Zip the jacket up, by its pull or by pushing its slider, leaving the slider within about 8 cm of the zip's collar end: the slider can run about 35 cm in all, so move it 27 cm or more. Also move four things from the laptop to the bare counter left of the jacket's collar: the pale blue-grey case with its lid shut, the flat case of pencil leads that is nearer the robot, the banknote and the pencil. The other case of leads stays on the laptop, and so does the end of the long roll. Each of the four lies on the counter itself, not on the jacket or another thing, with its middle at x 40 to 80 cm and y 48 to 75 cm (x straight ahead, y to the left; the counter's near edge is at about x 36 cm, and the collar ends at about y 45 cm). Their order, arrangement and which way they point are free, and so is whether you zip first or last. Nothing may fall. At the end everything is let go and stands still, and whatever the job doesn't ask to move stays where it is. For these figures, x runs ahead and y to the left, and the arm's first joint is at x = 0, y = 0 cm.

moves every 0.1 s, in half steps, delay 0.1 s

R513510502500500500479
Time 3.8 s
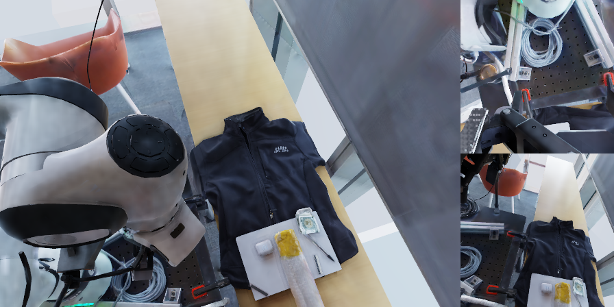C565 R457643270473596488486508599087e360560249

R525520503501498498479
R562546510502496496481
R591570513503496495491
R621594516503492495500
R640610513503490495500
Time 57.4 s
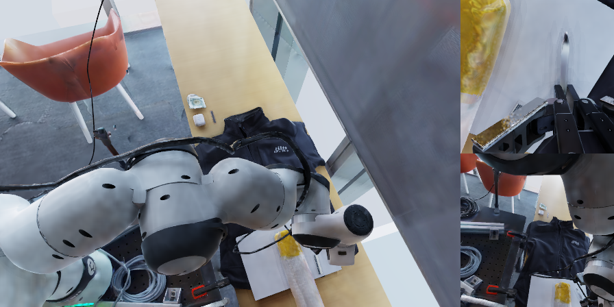C565 R573744290503600504571495570007e475609283

R417382624496508509493
R382416636494510508493
R363448634494512508493
R358464627492514507493
R365468622494514504493
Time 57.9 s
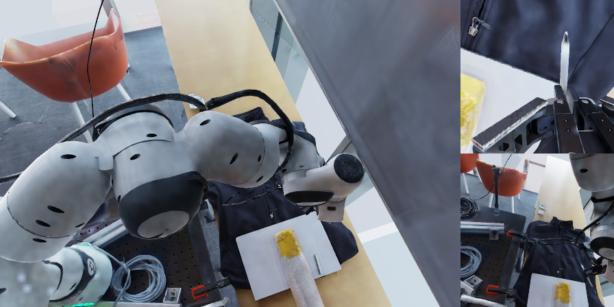C565 R560732321501600505576496564007e465598295

R371466618495516502493
R374464620495516502493
R379464620496518500493
R380464622496518500493
R382464621496520500493
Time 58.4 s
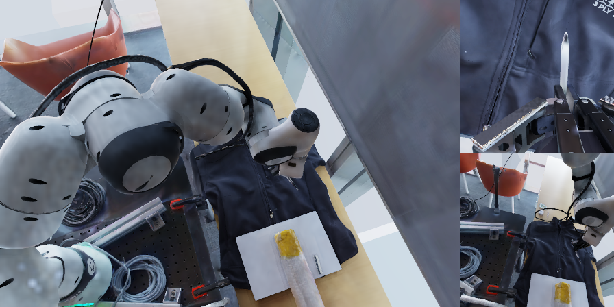C565 R539732350501600504583497556007e454594307

R384464622496520500493
R388466624497520501493
R392466626497518501493
R395468627497518501493
R401470630496518500493
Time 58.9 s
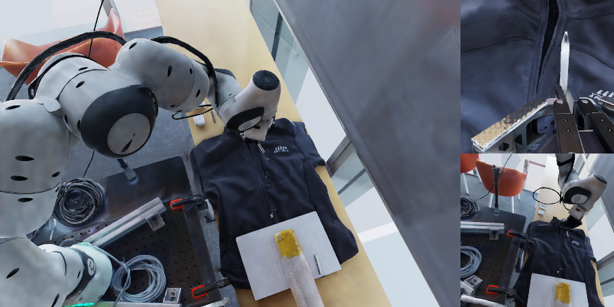C565 R517730378502600504589496546007e442595318

R402476631495518502493
R403482633495518502493e448530544
R407484635493516501493
R409488636493514501493
R410490639491514500493
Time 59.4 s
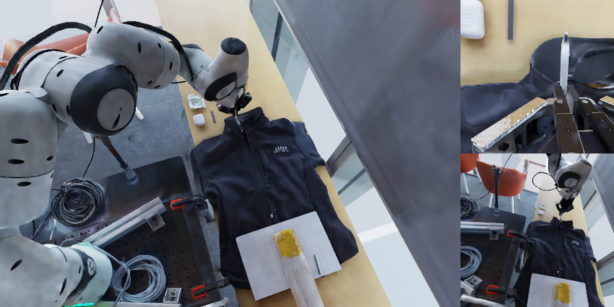C565 R496729406501600505593497536007e432601327

R417512633491512500493
R423536629492510498493
R449566598492506498493
R471590570493504497493
R493588539493502497493
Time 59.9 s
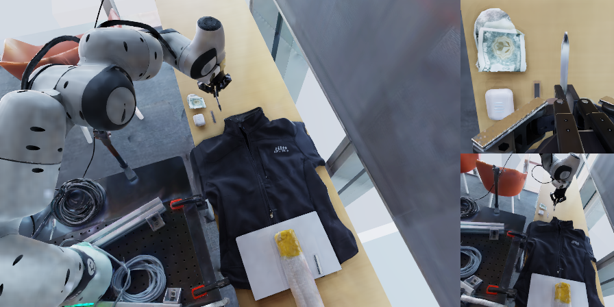C565 R480738428500600504596499529007e426617333

R505576522495500497493
R509550513495498497493
R513526510
R512508508
R509498504
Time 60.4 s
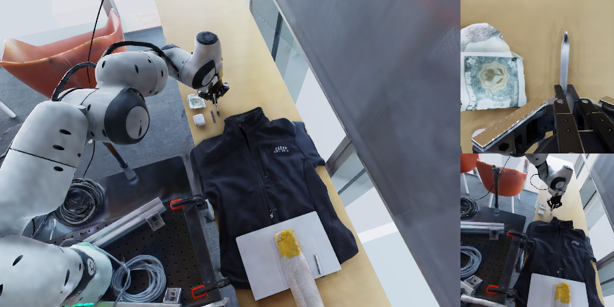C565 R479753431501600504596498528007e427633335

R506494501
R504492500494498499493
R504492497494498499493
R504494497494498499493
R503494495494498499493
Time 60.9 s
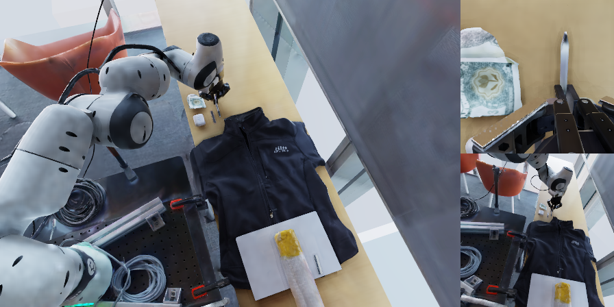C565 R480753432501600504596498528007e428637334

R503494495494498499493
R502494492494498499493
R502494492494498499493
R502494492494498499493
R502494492494498499493
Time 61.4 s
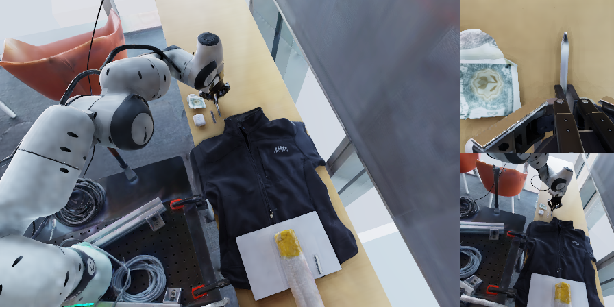C565 R480753432501600504596498528007e428637334

R502494492
R501494494
R500494496
R501494498
R500494500
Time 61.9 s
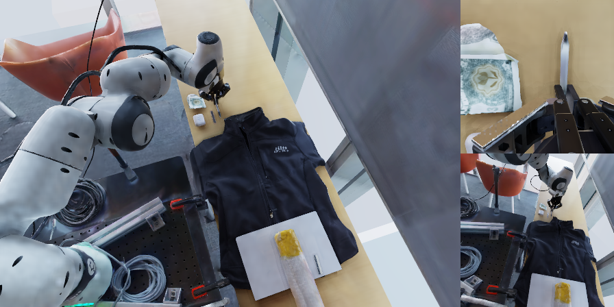C565 R480753431501600502596498529007e429638334

R499494502
R499494502
R499494502
R499494502
R499494502
R499496502
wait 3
R500496500500500500517
R500496500500500500517
R500486500500500500517
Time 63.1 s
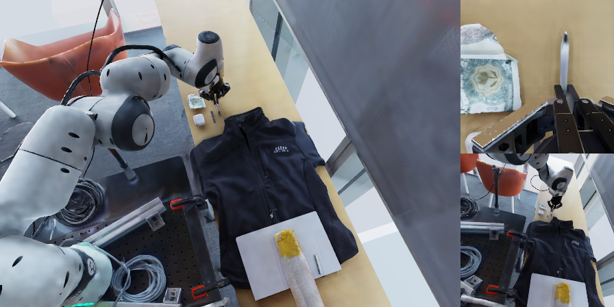C565 R480753431502600502596498529011e429638334

R499476497500500500508
R501450494
R500426487
R511400459
R520382430
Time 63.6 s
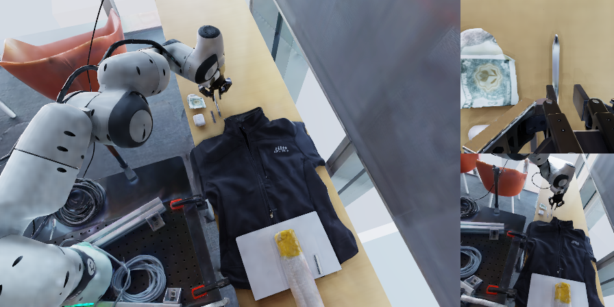C565 R482745432502600503596498528024e429629334

R538400383
R552422345
R558456317
R558478304
R558488304
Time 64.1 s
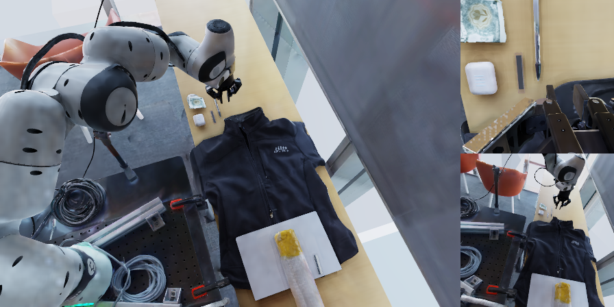C565 R492731414502600501596497527024e429608331

R556488307503496504500
R558484313
R559480320
R562478323504498502500
R565478327
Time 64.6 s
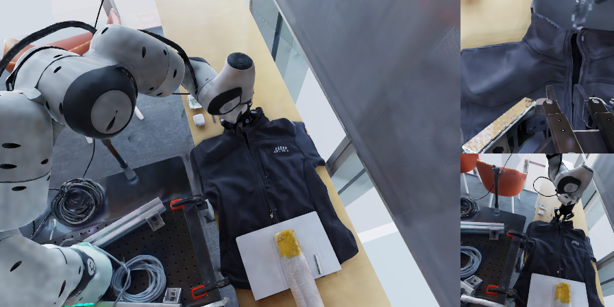C565 R505731381501600499596500528024e435593321

R566480330
R569482331507498499500
R571482332507498499500
R573482333505496498500
R571482341505496498500
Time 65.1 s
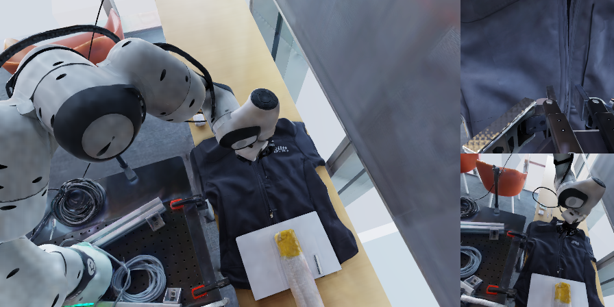C565 R519730349499600498596502527024e443585310

R568482348506496496500
R561484367506498496500
R557486381504498495500
R547486405504496495500
R540488421504496495500e522488459
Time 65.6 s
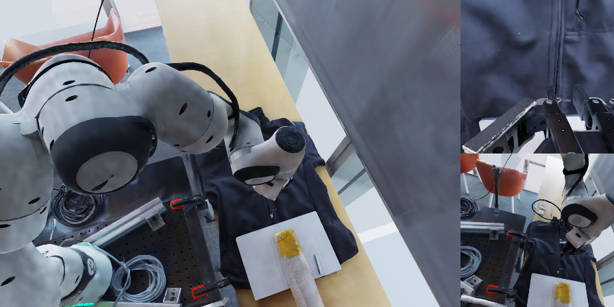C565 R530728322498600498596503527024e450582300

R531490444504496495500e515490467
R524490458504496495500
R517492475504496495500
R510492487503496495500
R508492493503496495500
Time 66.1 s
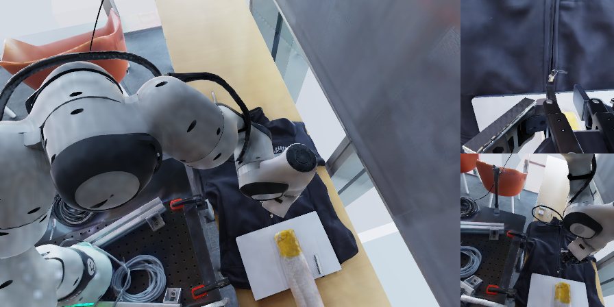C565 R534728313498600499597503526024e453581296

R507492494503496495500
R508492493503496495500
R509492491503496495500
R506494492502496496500
R505496494
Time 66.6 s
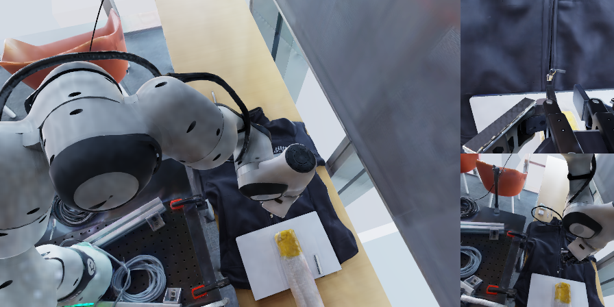C565 R535727313499600499596501527024e453581296

R504498497
hold
hold
hold
hold
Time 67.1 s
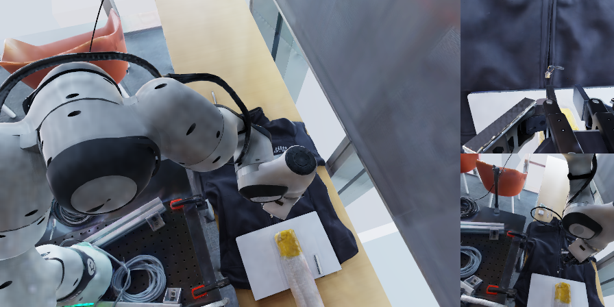C565 R535727312500600500596500528024e453580295

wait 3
R500516500500500500519
R500530500500500500519
R501558503500500500517
R504582502500500500508
R505592503
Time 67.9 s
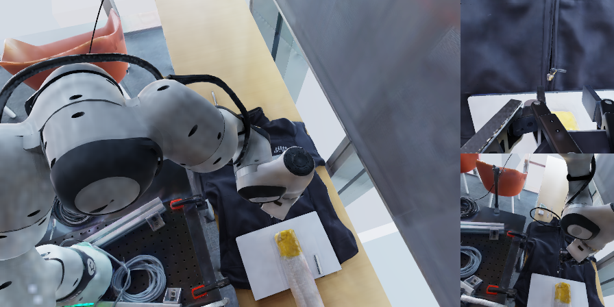C565 R534730312500600500596500529043e455583295

R510592502
R515580505
R518566509
R518552509
R518542509
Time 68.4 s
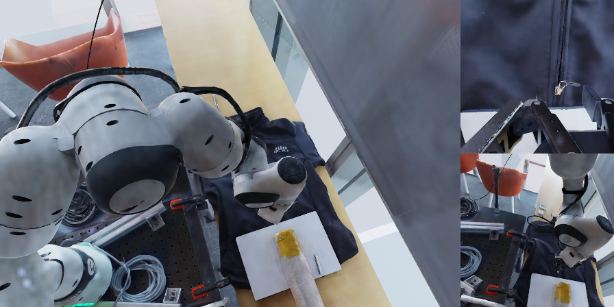C565 R533742312499600500596501529043e459589297

R516534508
R515528505
R514524504
R514520504
R513518506
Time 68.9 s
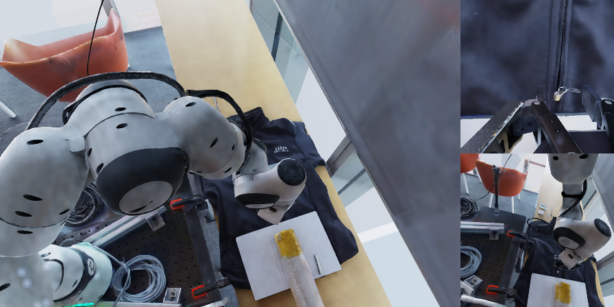C565 R534745312499600500596501529043e460592298

R513516506
R511516505
R509516504
R506512501
R504508500
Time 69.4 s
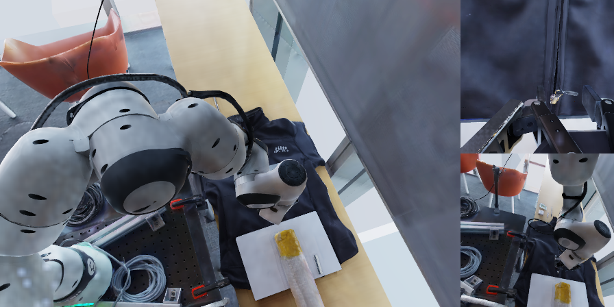C565 R535747313500600500596500528043e461594298

hold
hold
R500496500
R498496499
R498496499
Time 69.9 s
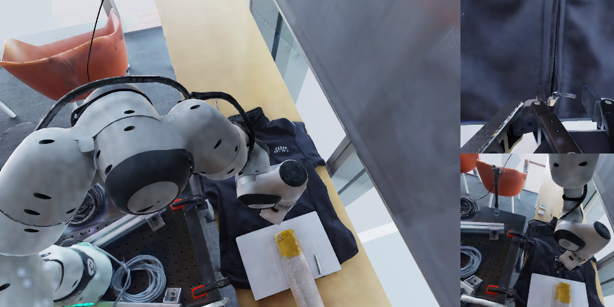C565 R535747313500600500596500528043e462595299

R496496498
R496496498
R496496498
R496496498
R496496498
R496496500500500500460
R496496500500500500460
R496496500500500500460
R496496500500500500469
R496496500500500500476
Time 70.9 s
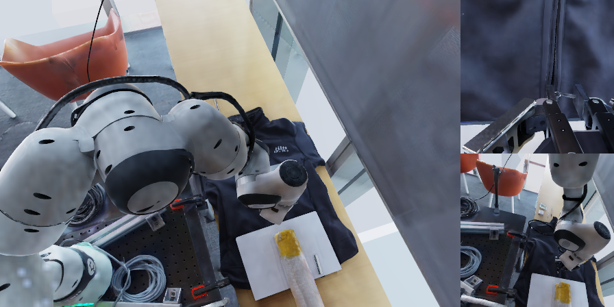C565 R536747313500600500596500528024e462595299

R496496500500500500476
R496496500500500500476
R496496500
R496496500
R496498500
R496498500
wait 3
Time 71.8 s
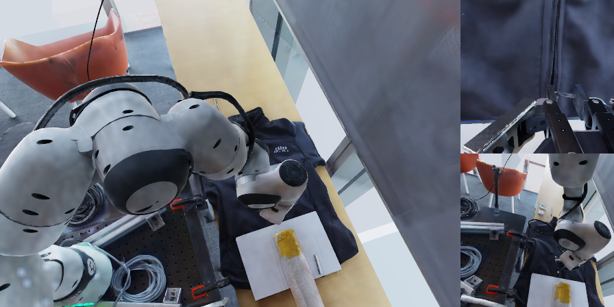C565 R535747313500600500596500528024e461594299

R497502501
R497502501
R495502506
R494502513
R488502530
R484502543
R478502565
R475504581
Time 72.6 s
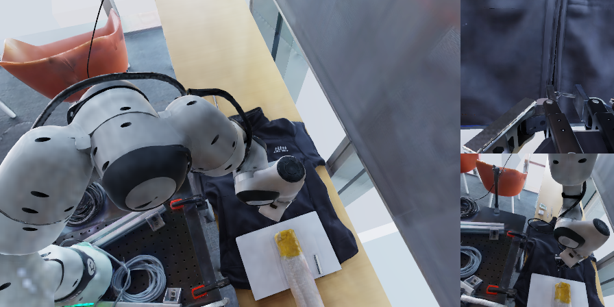C565 R534746318501600501595499531024e460594301

R471504599499506502490
R468506609499508502490
R467508615498508504490
R467510615498508504490
R467514615496506505490
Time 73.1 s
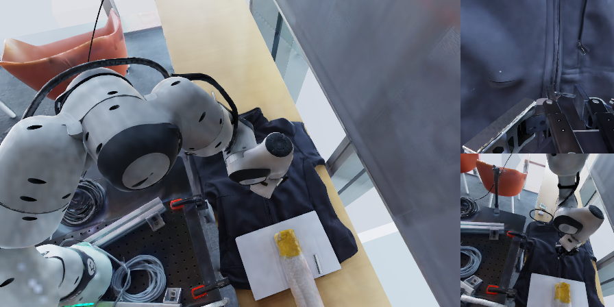C565 R528745336502600502595497531024e454595307

R470516614496506505490
R469516616496506505490
R471516617496506505490
R471516617496506505490
R471514617493504506490
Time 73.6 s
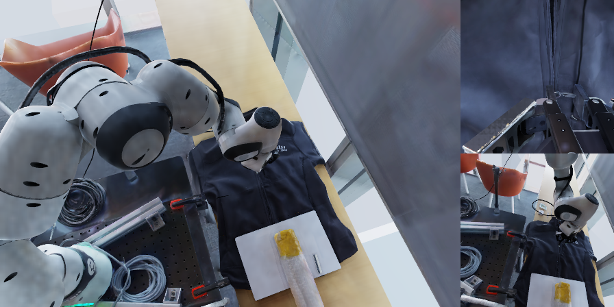C565 R522745357502600503595497530024e449598315

R474514616493504506490
R476516615492504503490
R481516606492504503490
R483518596492504503490
R491518580493504501490
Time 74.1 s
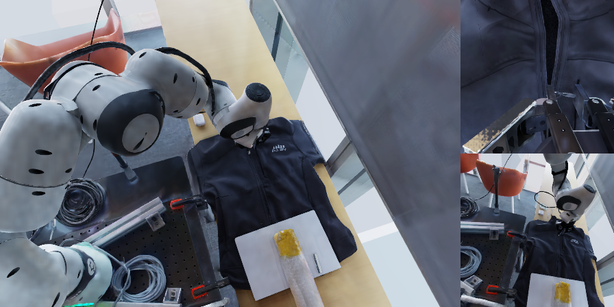C565 R516745375500600503595499530024e444602321

R497516567493504501490
R504516548491504500490
R507516537492504498490
R511516523492504498490
R515516516494504499490
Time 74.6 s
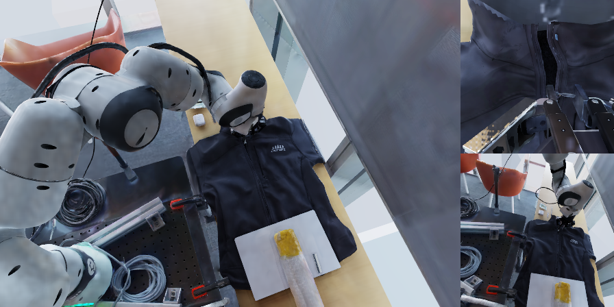C565 R512745384499600503596500529023e442606324

R515514510494504499490
R516514508494504499490
R516514508494504499490
R516514508494504499490
R515512510495502497490
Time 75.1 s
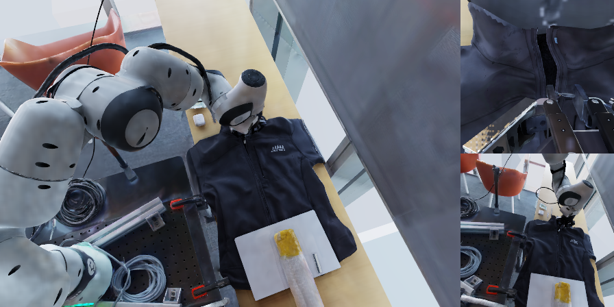C565 R512746385499600502596501529023e442608324

R515506511
R514498513
R514496513
R514496509
R510496507
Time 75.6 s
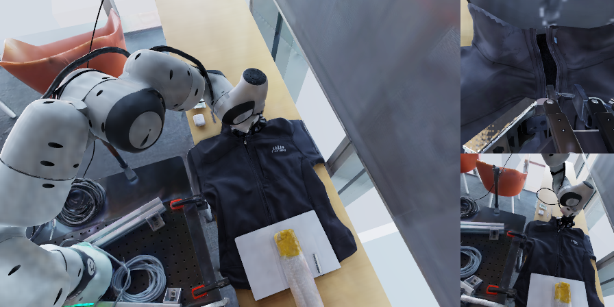C565 R513747385498600499596502528023e443610325

R509496504
R506496505
R505496504
R505498504
R503498504
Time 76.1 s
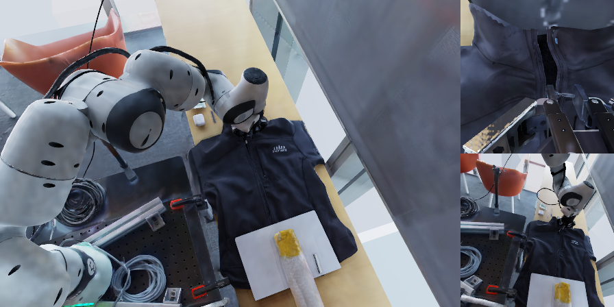C565 R514747386499600499596501528023e443611325

R503498504
R503498504
hold
hold
hold
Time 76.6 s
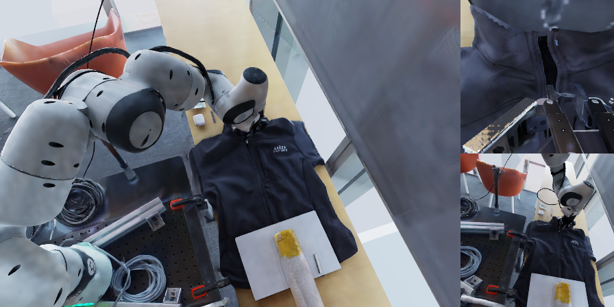C565 R514747386500600500596500528023e443611325

hold
hold
R499498497499500502522
R497498496499500502522
R497490496499500502522
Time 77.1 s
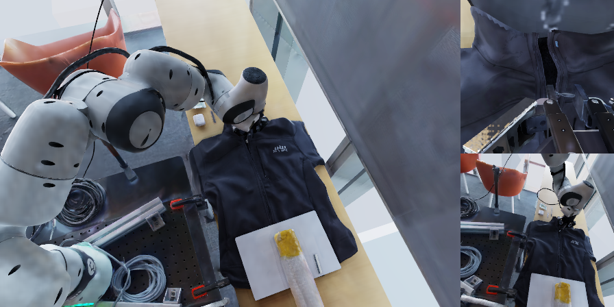C565 R515747387501600500596499528026e443611325

R494482493498500504515
R490454493498500504506
R487426494
R482390491497500505500
R474366485497500507500
